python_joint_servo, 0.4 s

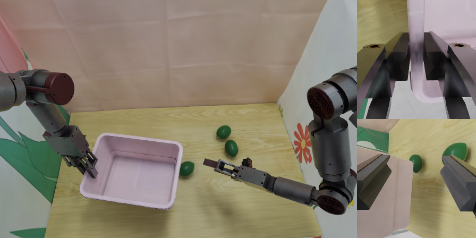R joints 3 91 84 126 -32 -93 60, 333 -105 211, 56 64 -52, -6 -60 -80, 53. L joints 142 -94 75 77 -7 56 -7, 340 281 242, -19 -12 -97, -28 -95 17, 12. Camera 13 43 993, 55 -6 -83, -11 -99 0
right.servo_j([0.047, 1.594, 1.466, 2.194, -0.562, -1.621, 1.043])
right.gripper.move(0.053)
left.servo_j([2.484, -1.634, 1.312, 1.349, -0.119, 0.975, -0.119])
left.gripper.move(0.012)

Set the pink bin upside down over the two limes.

right.servo_j([-0.192, 1.585, 1.334, 1.933, -0.939, -1.966, 1.171])
right.gripper.move(0.037)
left.gripper.move(0.000)
